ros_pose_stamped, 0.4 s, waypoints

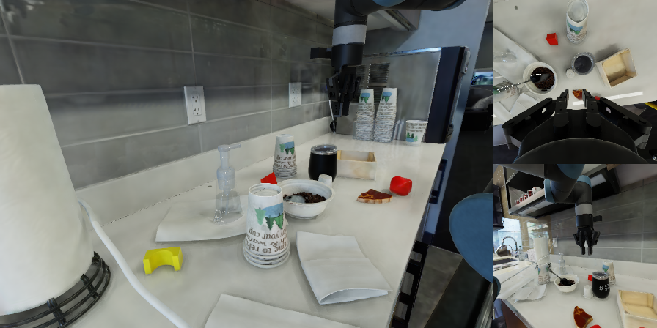R 438 -61 245, 1 -1 -100, 4 -100 1, 30. Camera 74 542 316, 76 -57 -31, -61 -79 -4
pose: {position: {x: 0.4380, y: -0.0614, z: 0.2455}, orientation: {x: 1.000, y: 0.019, z: 0.007, w: 0.003}}
gripper: {position: 0.0298}

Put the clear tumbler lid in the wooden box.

pose: {position: {x: 0.5186, y: -0.1100, z: 0.1742}, orientation: {x: 0.952, y: 0.307, z: -0.001, w: 0.001}}
gripper: {position: 0.0297}
